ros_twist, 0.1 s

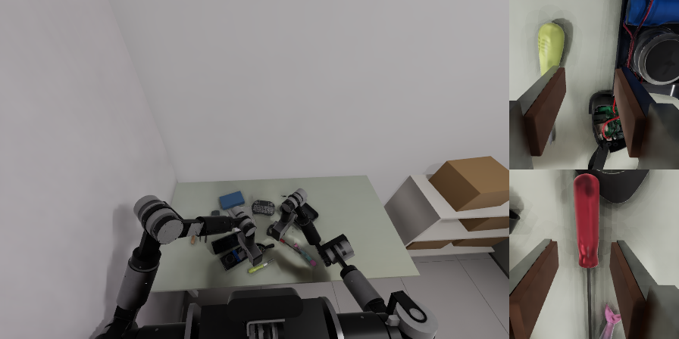R 459 -147 58, 1 0 -100, 73 -68 1, 28. L 342 29 90, 1 2 -100, 86 50 2, 28. Camera -40 27 1152, 67 -4 -74, -5 -100 0

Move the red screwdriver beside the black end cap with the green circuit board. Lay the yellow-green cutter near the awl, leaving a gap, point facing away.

right_twist: {linear: {x: 0.000, y: 0.000, z: 0.000}, angular: {x: 0.00, y: 0.00, z: 0.00}}
right_gripper: {position: 0.027}
left_twist: {linear: {x: -0.055, y: -0.138, z: -0.102}, angular: {x: -0.07, y: 0.02, z: -0.57}}
left_gripper: {position: 0.027}
